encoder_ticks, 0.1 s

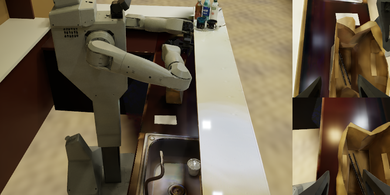R joints -76 -19 94 107 -87 -43 -13, 427 261 494, 9 67 -74, 98 -19 -5, 46. L joints 45 63 -48 -90 22 10 90, 541 301 495, -21 -63 -75, -97 21 10, 50. Torso joints -199. Base. Head -6 57. Camera 151 -1655 1495, 5 82 -56, 100 -6 0
1180,1834,3116,3268,1058,1564,1897,46,2563,2767,1505,1019,2303,2160,3070,50,-199,0,0,2048,1980,2702

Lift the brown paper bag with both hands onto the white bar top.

1181,1830,3128,3275,1041,1590,1882,47,2579,2767,1501,1018,2304,2162,3069,50,-199,0,0,2048,1980,2702
